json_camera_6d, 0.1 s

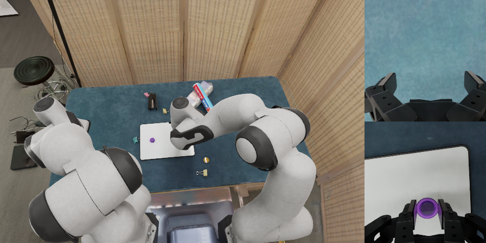R -12 93 1182, -1 52 86, -1 86 -52, 27. L -460 110 1014, 0 51 86, -4 86 -51, 85. Camera 1128, 1 -51 -86
{"right": {"position": [-0.012, 0.093, 1.182], "rotation": [1.000, 0.017, 0.005, -0.012, 0.856, -0.516], "gripper": 0.027}, "left": {"position": [-0.460, 0.110, 1.014], "rotation": [0.999, 0.033, -0.016, -0.036, 0.858, -0.513], "gripper": 0.085}}

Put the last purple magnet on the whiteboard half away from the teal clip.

{"right": {"position": [-0.013, 0.086, 1.194], "rotation": [1.000, 0.013, 0.002, -0.010, 0.856, -0.517], "gripper": 0.000}, "left": {"position": [-0.460, 0.110, 1.014], "rotation": [0.999, 0.033, -0.016, -0.036, 0.858, -0.513], "gripper": 0.085}}
